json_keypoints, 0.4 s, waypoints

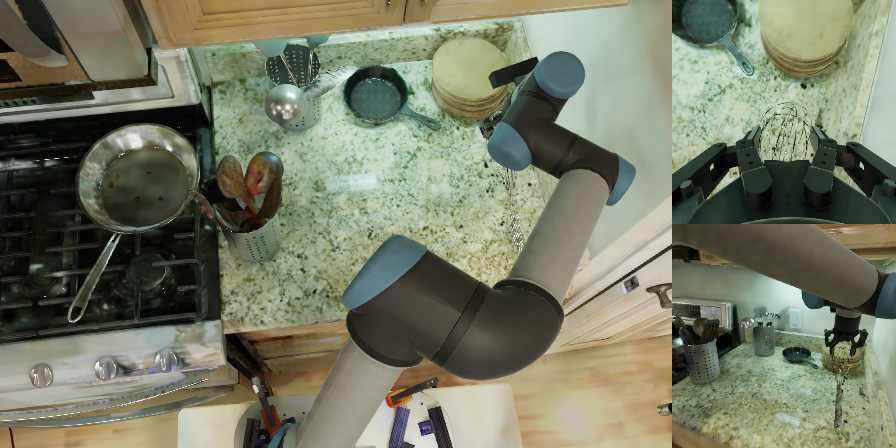R 705 -372 170, 25 1 -97, 24 -97 5, 57. Camera 101 50 1227, 38 -4 -93, -12 -99 0
{"arm": {"points": [675.1, -372.8, 286.1, 695.9, -334.2, 167.9, 714.1, -409.1, 171.9]}}

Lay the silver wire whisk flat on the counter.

{"arm": {"points": [700.9, -373.0, 199.4, 694.7, -355.0, 79.5, 702.1, -391.5, 79.4]}}
